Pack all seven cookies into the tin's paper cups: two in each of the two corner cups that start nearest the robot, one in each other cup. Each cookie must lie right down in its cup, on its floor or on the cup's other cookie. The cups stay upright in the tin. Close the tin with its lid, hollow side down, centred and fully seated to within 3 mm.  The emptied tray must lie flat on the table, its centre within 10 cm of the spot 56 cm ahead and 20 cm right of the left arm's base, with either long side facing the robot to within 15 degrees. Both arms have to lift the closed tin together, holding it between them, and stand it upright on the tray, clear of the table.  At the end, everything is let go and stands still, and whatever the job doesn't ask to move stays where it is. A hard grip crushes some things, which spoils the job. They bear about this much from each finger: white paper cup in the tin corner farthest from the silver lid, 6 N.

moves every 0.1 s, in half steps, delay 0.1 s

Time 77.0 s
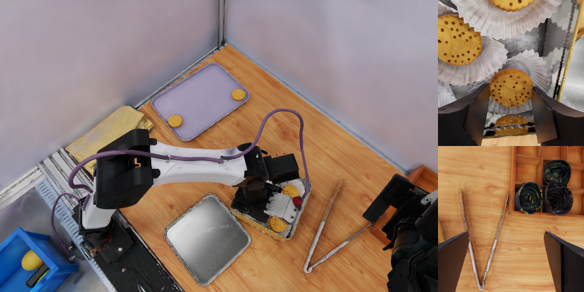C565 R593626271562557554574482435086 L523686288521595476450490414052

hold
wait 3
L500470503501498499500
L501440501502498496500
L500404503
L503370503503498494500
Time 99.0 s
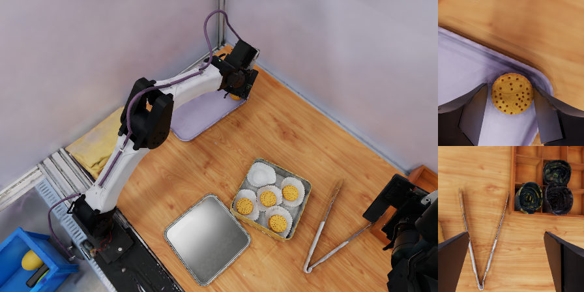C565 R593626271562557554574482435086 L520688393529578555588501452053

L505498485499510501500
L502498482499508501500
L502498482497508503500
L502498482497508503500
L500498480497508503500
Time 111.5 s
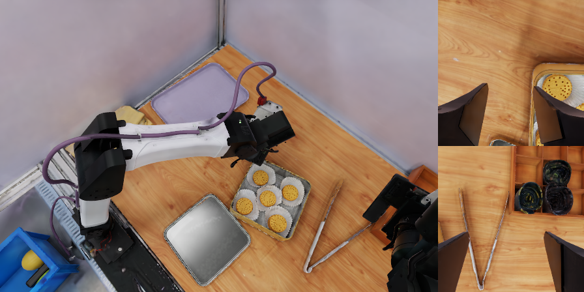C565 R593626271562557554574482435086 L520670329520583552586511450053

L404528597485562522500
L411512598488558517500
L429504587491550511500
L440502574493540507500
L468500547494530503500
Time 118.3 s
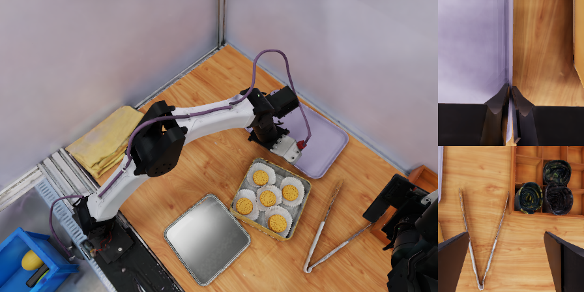C565 R593626271562557554574482435086 L540687337538592492434521428004

L502520479486510503497
L498518477486508505497
L498516477487508504497
L498514477487508504497
L493512476486508505497
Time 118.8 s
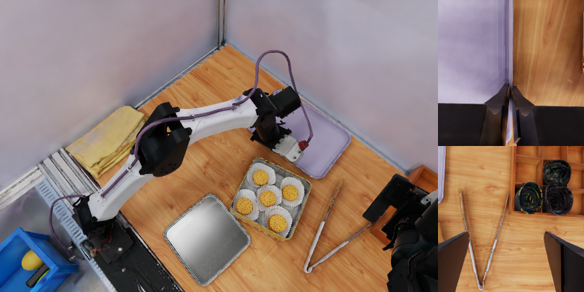C565 R593626271562557554574482435086 L542689338538592492433521428004

L493510476486508505497
L493510476486508505497
L491510476487508504497
L491508479489506503497
L491504481491504503497
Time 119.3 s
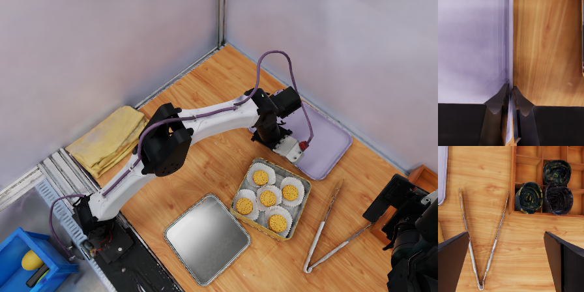C565 R593626271562557554574482435086 L542689337538592489432520429004

L492504486494502503497
L493504493
L494504494
L494504497
L496502498
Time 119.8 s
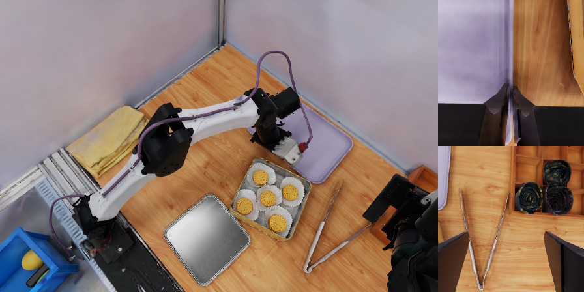C565 R593626271562557554574482435086 L542690336537592485430517430005

L496502498
L496502498
L496502498
L496502498
L496502498
L496502498499498501532
L496502498499498501532
L494502500500498503528
L497502508
L490494504503498506500
L483484502501498507500
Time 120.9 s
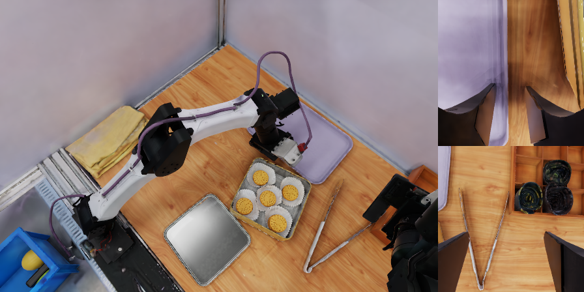C565 R593626271562557554574482435086 L541690334537591482430515430035

L475454497500498511500
L469426496498498513500
L481390507503496509500
L501364518509494497500
L518352530516480485500
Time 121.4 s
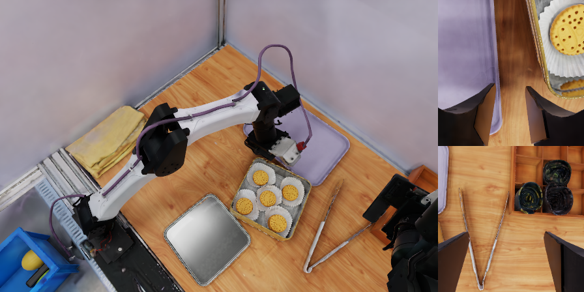C565 R593626271562557554574482435086 L536682331529593477429505429035

L518356530516466479500
L487384504512438478500
L465388484515416472500
L428404453515400475500
L436398450525392465500
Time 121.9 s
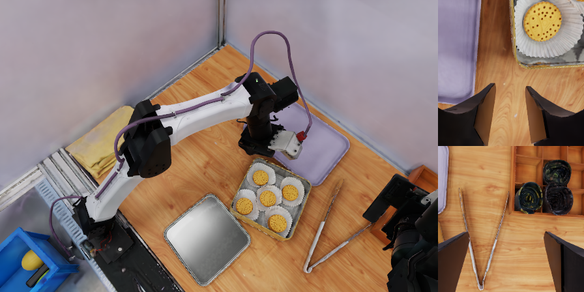C565 R593626271562557554574482435086 L528673326527594478446496416035

L442432453525388465500
L433474453519386474500
L430502456515384478500
L432510455515382478500
L435508455516386476500
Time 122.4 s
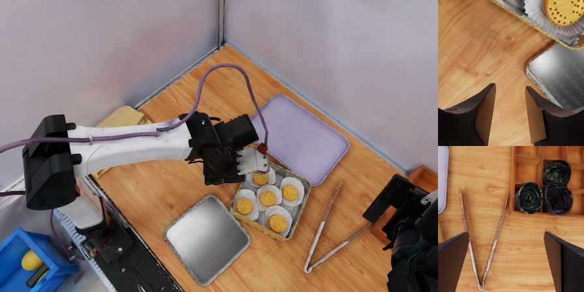C565 R593626271562557554574482435086 L500672302528596499507497400035

L442506456518388475500
L460504467518406475500
L474504478518422475500
L499496499519448476500
L515488510520466475500
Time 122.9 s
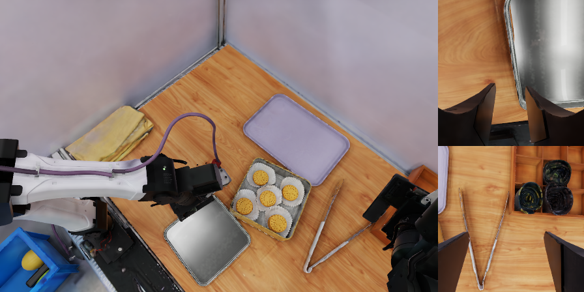C565 R593626271562557554574482435086 L479680285519597511554499416035

L535478525520480475500
L543474531523486475500
L549470536523490475500
L549470536522494476500
L549470536522494476500
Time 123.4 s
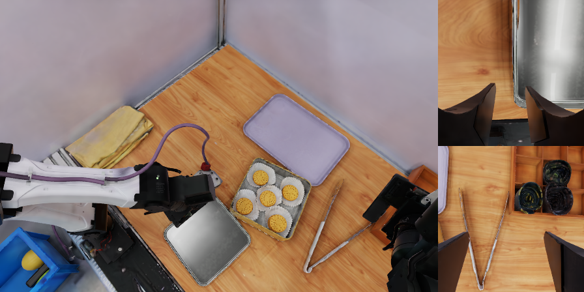C565 R593626271562557554574482435086 L476682283518597514562500421035

L549470536522496476500
L546472534520496478500
L539476529516496482500
L531480521512498486500
L521486513509498492500
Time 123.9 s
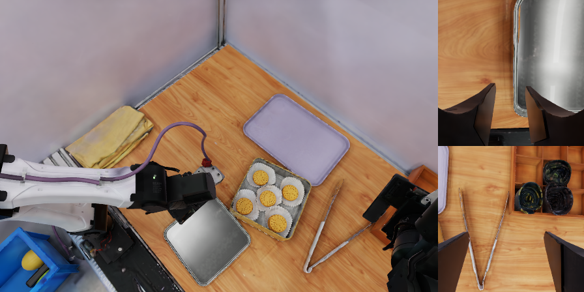C565 R593626271562557554574482435086 L479680286525595521563501422035

L515490507503500494500
L508492503
L501496499
hold
L496502498
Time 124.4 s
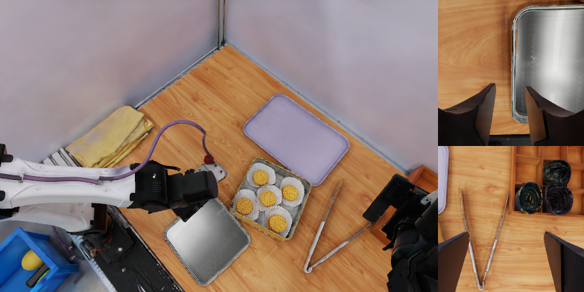C565 R593626271562557554574482435086 L482678288528593524564500423035

L497502497
L497502497
L497502497
L497502497
L497502497
L497502497
L496502498
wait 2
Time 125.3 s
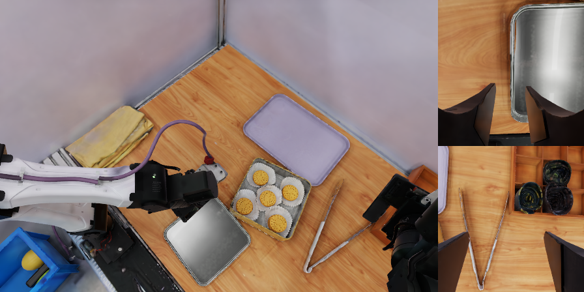C565 R593626271562557554574482435086 L482678287528593523563500422035

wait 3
L510510502502498496500
L521518505503498492500
L521540505503496492500
L520564506503496494500
L501578501500496503500
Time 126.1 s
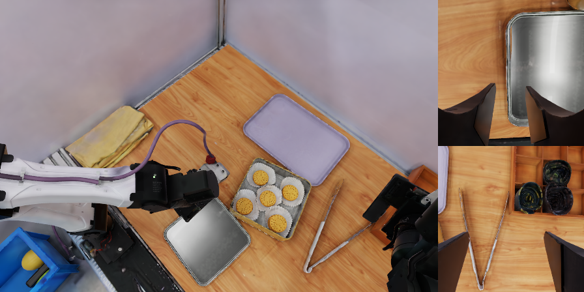C565 R593626271562557554574482435086 L485679288532592523563498422035

L490576501501496507500
L489554500501496504500
L489540500501496504500
L489530503
L487528501
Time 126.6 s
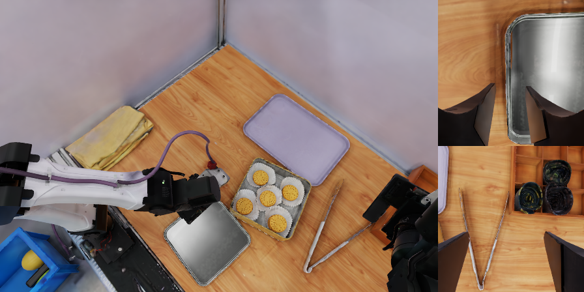C565 R593626271562557554574482435086 L484687287530593523563499422035

L486526503
L486524500
L484526501501496504500
L484526501500496506500
L486522503501496504500
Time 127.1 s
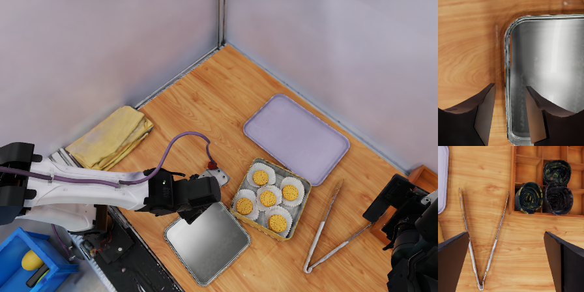C565 R593626271562557554574482435086 L484688287529593523563499422035

L494512503
hold
L497504503
L497504503
L496504501
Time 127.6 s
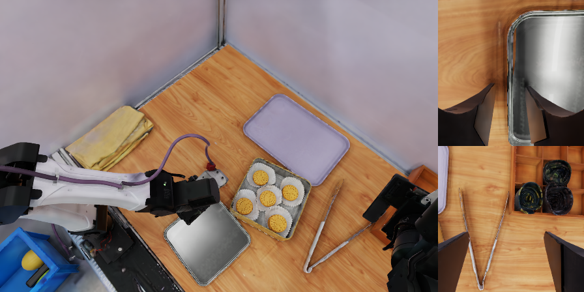C565 R593626271562557554574482435086 L483690287528593523564500423035

L496504501
R490502501501496504464 L494504503501500501464
R480502500503492509464 L494504503501500501464
R460502499505486514474 L490504501501500504476
R442498494507480521500 L487504498500500506500
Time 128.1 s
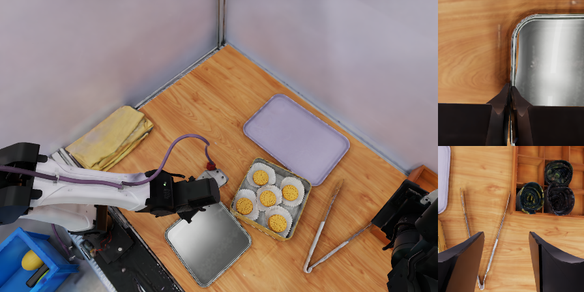C565 R593626271560557556575483436051 L484690288529593523564499423001

R427496487509476524500 L480496497500500508500
R420488480511474526500 L473490498498500513500
R414488480512474527500 L472464497498502513500
R414488482511472529500 L472440497498502513500
R414494485509472530500 L499406501499506501499
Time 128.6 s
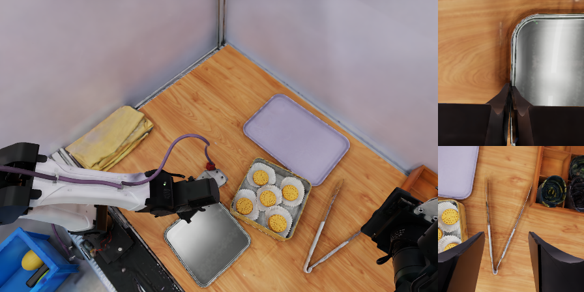C565 R583624269547559566583495445051 L482689287527594523564501424002

R414498485506472530500 L531380512500508489499
R413502484506472530500 L580358526499510467499
R411498482509472530500 L610350534500512453499
R410498481509470530500 L633350541500516436499
R411494482511470531500 L652350543500520422499
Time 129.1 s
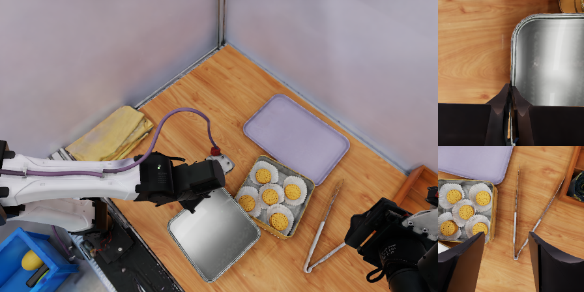C565 R570622267528560575590510458051 L490672292534591524564496423002

R411494485511468531500 L663356546502524407499
R410496487511468531500 L674352549505528393499
R410500487511468531500 L673360551507528386499
R410500489513466531500 L664372548510530383499
R418500492515466530500 L648392544510528388499
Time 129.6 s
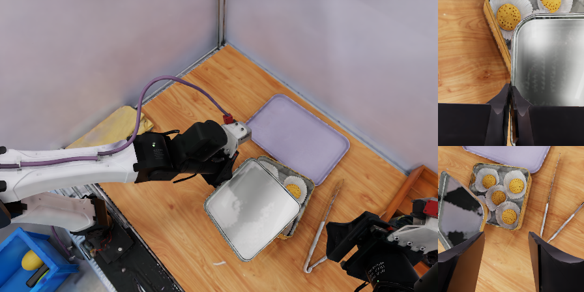C565 R559621265509558581593525472051 L511658302568570522554472421002

R426498498516468529500 L642400544512528391499
R443502504515472524500 L625406538512524405499
R456508506514476520500 L608406532512522414499
R472510505510484516500 L576418519510518435499
R483510502507490510500 L554436510508514454499
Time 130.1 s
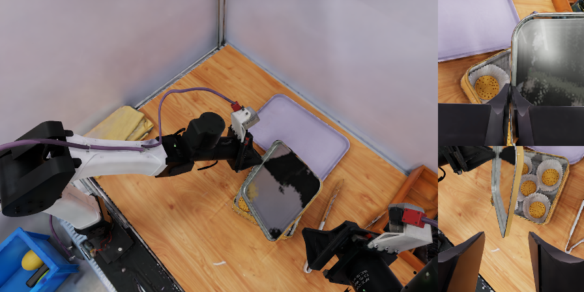C565 R547625264486554583591541488051 L532657314594531518531452418002

R492500500507494507500 L531440501506512469499
R494496500507496504500 L523442495506510475499
R496494498504496504500 L516444493505510479499
R496494498504496504500 L516446493506510480499
R496494498504496504500 L513450493506510483499
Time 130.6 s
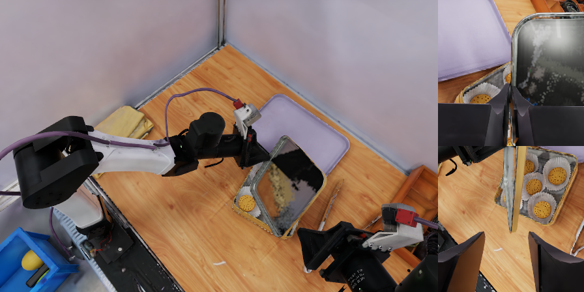C565 R546626265483553583590543491051 L536655315596521516525450417002

R497492497506498503500 L513452493506508483499
R497494497 L511456495505508485499
R497496497 L510462499505504487499
R497496500 L508472500503502492499
L506478503
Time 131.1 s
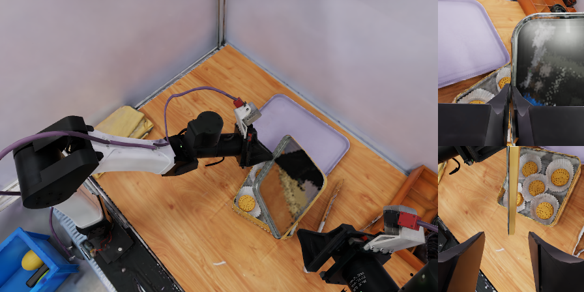C565 R546625264482551584589544493051 L537652314598516513519450416002

L504482504
L503486503
R500504500 L503490503
R501504499 L501494501
L500496500
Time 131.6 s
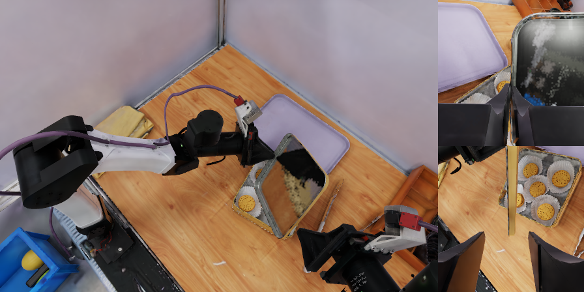C565 R546625264481550584589545493051 L537650314598514513518450415002

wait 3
R501502507
R503502514501502499500
R501510530
R499518545
R495530555
R490538559 L499504501
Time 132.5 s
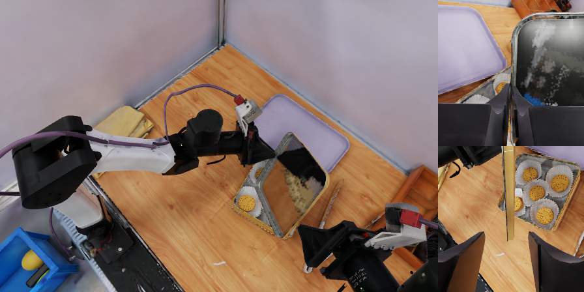C565 R546625267482549585589544493051 L537649314598513513518450415002

R492536552 L499504501
R493530545499502499500 L499504501
R496524534 L499504499
R497522525497500500500
R497518517
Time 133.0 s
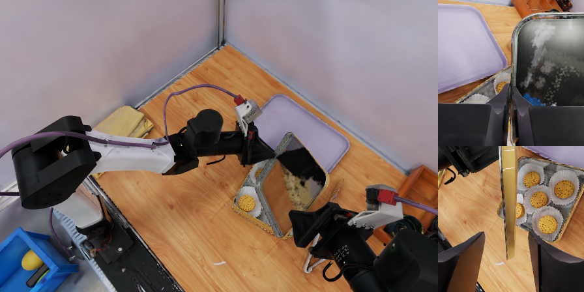C565 R544630274482550585589545493051 L537649314598514513518450415001

R498514513
R497512511
R497512511
R497512511
R496512510
R497510508
R500504506
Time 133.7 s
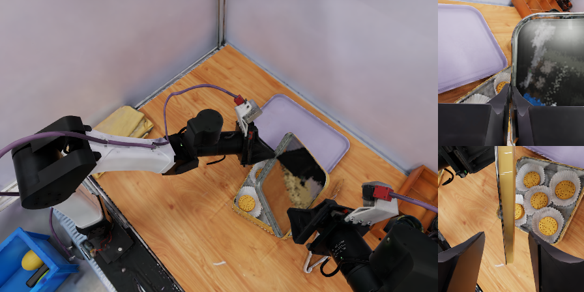C565 R544632275481551584589545493051 L537649314598514513518450415001

R503498503
R503494503
R501494501
R501494501
R501494501
R500494500
R500494500
R500494500
R501494501
R500494500
R500494500
R500494500
R500496500
R500496500
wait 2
R500498500500500500460
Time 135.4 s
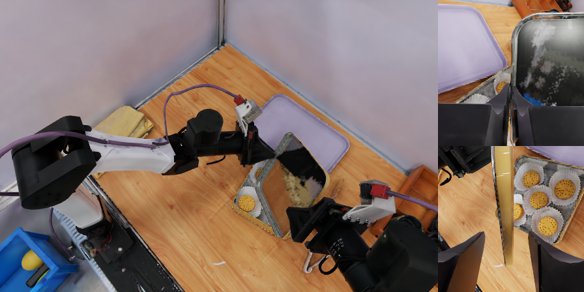C565 R544633276482551584589545492051 L537649314598514513518450415001

R500496500500500500460
R500496500500500500461
R497498500500500500487
R499500499500500500488
R499498499500500500488
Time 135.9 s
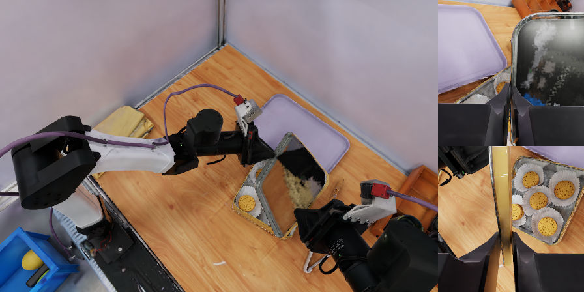C565 R544632276482551584589544492013 L537649314598514513518450415002

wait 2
L500502500500502500527
L500504500500502500527
L492502497500504503523
L483500494
L460490496501510501500
L442482500501514501500
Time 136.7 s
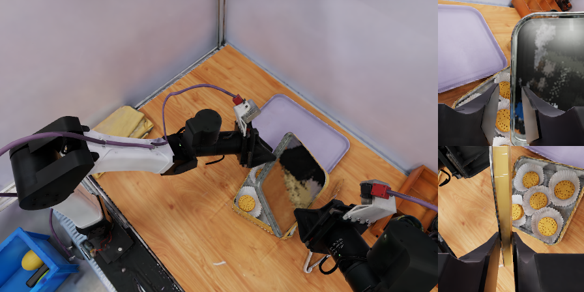C565 R544632276482551584589544492013 L536649314598513513518450415027

R503500500499500499490 L431510535510526507500
R506502500499502496490 L433540564515536513500
R511494500502500479490 L431564544528556523500
R517490503505500462490 L429570507535572530500
R517476506509496428490 L439538465545584526500
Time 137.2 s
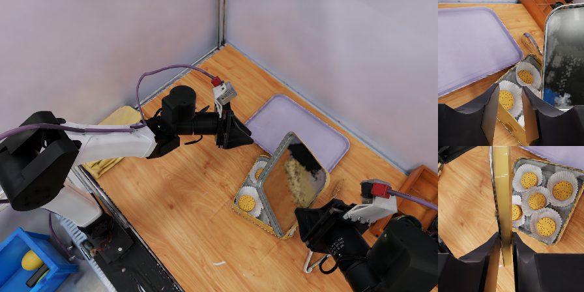C565 R544632276484552584590542492013 L522649326599516505511458410027

R517464506515494400490 L443510444549590522500
R511460506517490379490 L439498439549588520500
R513460505517490370490 L432492438549584520500
R517484509510494366490 L433492439539574518500
R520512509502498366490 L436496439532566519500
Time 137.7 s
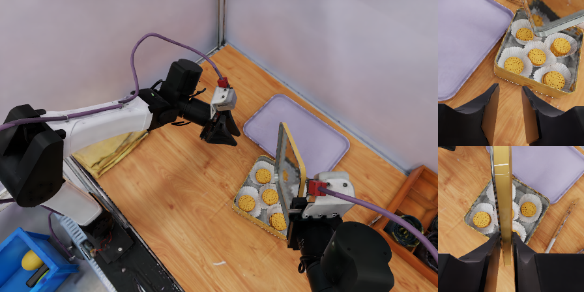C565 R539626278502548588599488504013 L514649323590533472474489404027

R520536512495502367490 L456496454519550515500
R518544513493504368490 L474500470508534509500
R515566516489506375490 L484516474494522508500
R509588519484506382490 L489518480488514508500
R508604514478508402490 L495510483487510504500
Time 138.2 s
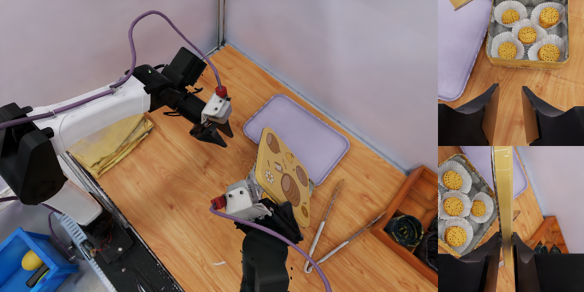C565 R534635280527540588565425514013 L508646320581544460454505411027

R508604509478506419490 L499504487489508503500
R510580502484506443490 L500502489487506501500
R511562495488504462490 L500502489486506503500
R513536490495506477490 L500502489487504501500
R513522490497506486490 L499502490490504501500
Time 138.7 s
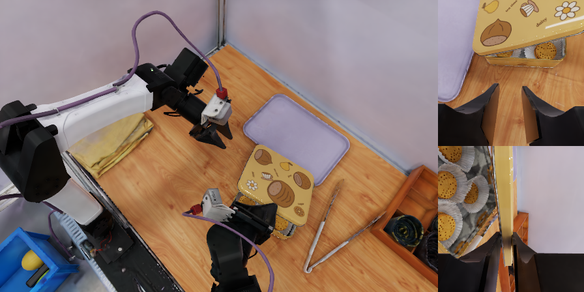C565 R532652282540539583532409527013 L508647319579544458452503412027

R514518489499506490490 L497500491493502501500
R513520488497506491490 L499498496
R513524488497506491490
R514526486495506491490
R512524489495504491490
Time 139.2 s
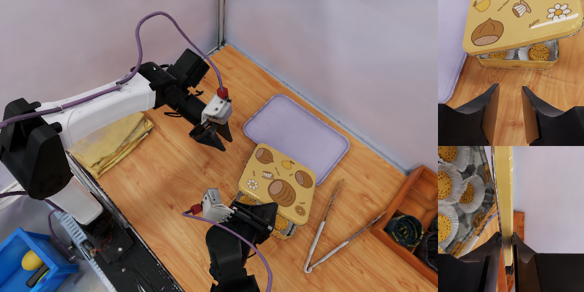C565 R533652282542536583529408526013 L508647318578543455450499413027

R509516492496504496490
R504506496
hold
hold
hold
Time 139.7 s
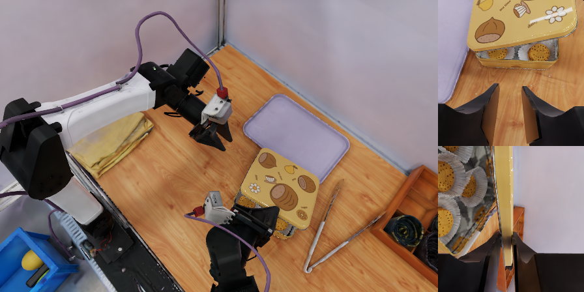C565 R534655281544537582527408527013 L508647318578543455450499413027

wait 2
R504504502501504501490
R507506502501508501490
R511516506503512503490
R515522510504514504490
R508526512507512504490
R503522511510508504490
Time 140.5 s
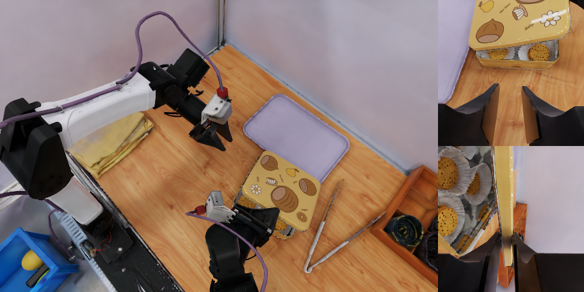C565 R535659281548538579527408528013 L508647318578543455450499413027

R493510507511506503490
R484504501513506502490
R480502497511504500490
R475502497511502497490
R480506497510500493490
